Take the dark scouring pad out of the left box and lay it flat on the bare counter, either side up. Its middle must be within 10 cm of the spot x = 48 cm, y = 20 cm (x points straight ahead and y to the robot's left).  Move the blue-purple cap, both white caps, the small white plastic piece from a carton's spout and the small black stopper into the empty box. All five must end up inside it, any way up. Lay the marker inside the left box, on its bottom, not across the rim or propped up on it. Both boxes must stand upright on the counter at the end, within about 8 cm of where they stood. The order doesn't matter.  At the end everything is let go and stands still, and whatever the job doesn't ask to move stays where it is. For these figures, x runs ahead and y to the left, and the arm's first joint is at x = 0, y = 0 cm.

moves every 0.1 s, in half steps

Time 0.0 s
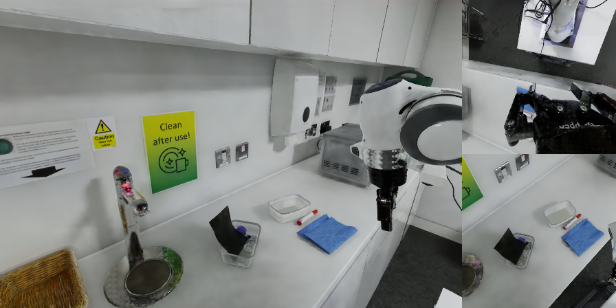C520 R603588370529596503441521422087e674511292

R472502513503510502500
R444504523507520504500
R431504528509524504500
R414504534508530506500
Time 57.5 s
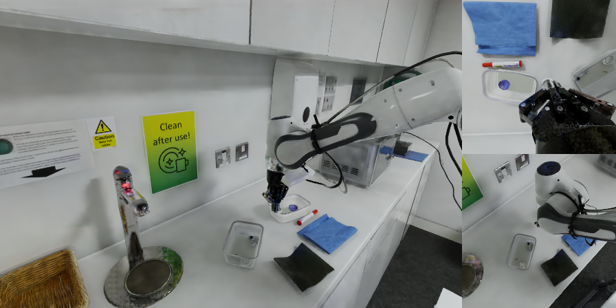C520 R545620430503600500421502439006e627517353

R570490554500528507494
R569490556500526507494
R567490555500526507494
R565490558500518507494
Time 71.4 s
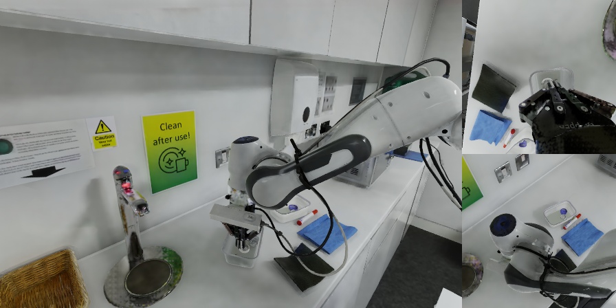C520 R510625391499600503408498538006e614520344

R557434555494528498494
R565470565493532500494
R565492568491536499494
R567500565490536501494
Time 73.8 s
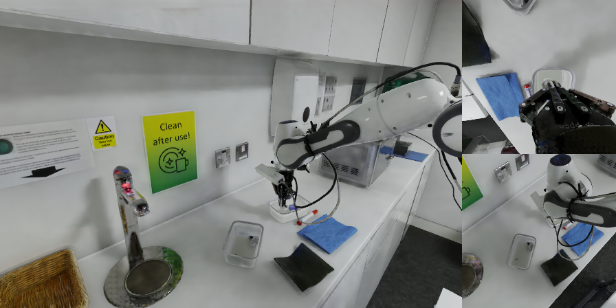C520 R555626449503600502453499588006e622522358

R493546500496498507494
R495538497496498507494
R496530495496498507494
R497528493496498507494
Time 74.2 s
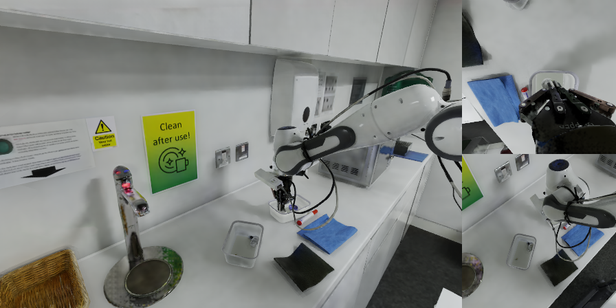C520 R554632450503600503453499588006e621524360

R498528492496498507494
R498526492496498507494
R498526492496498507494
R498524492496498507494
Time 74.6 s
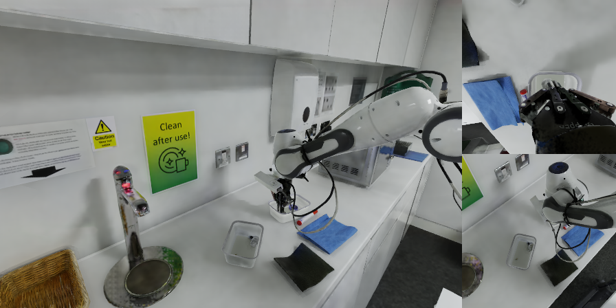C520 R554635450503600503453499588006e620525361

R497520491494498506494
R498514489494498506494
R497510491496498507494
R497508491496498507494
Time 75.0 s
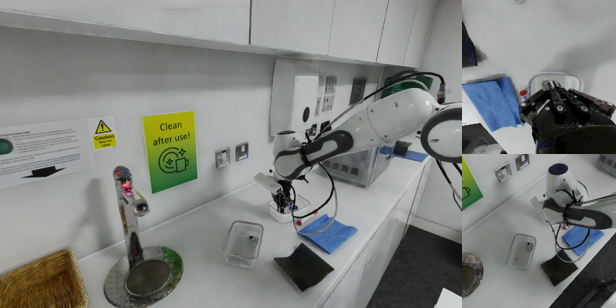C520 R554636450503600503453499588006e620525361

R497508491496498507514
R497508491496498507513
R500506493496498507513
R502504497
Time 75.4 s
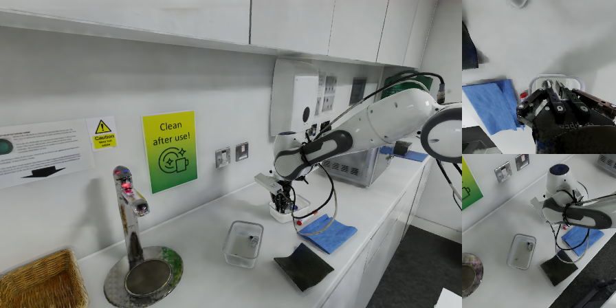C520 R553637449501600501453500588019e620525361

R506502499
R504498501
R504498501
R503496499
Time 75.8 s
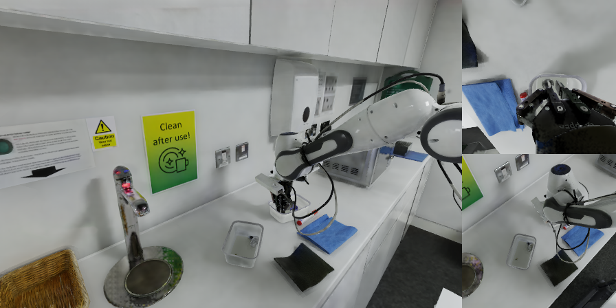C520 R554638449500600500452500588019e620525361

R501496498
R501496498
R499496497
R499496497
R499496497
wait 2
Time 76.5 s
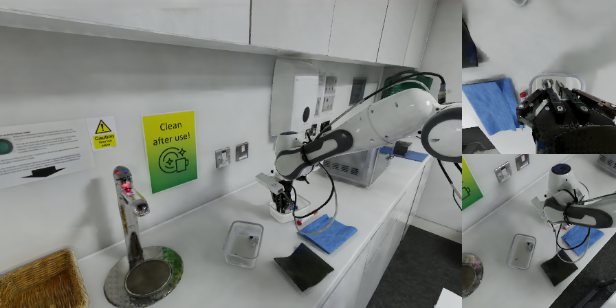C520 R554637449500600500452499588019e621525361

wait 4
R498462499
R500424500
R488396482499500497510
R477380466498500496510
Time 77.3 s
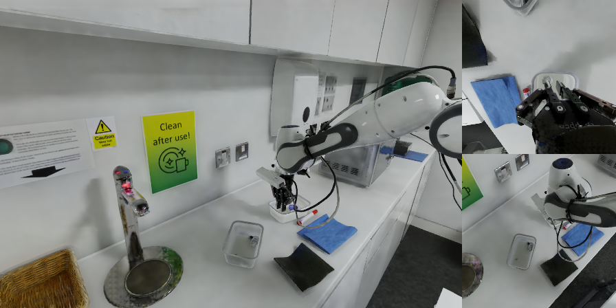C520 R553628448499600500452499588025e622522358

R459410446499502494507
R448448434500504493500
R444484429498504492500
R446504425499504490500
